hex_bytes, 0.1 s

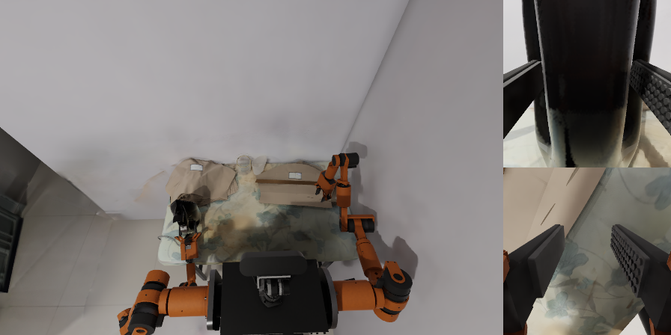R 331 1164 608, 0 100 0, 43 0 -90, 41. L -385 1247 506, -16 -26 95, 99 1 16, 70. Camera 1338, -2 82 57, 100 3 0

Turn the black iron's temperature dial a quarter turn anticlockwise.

8008008008008008006A48027D8809800800800006
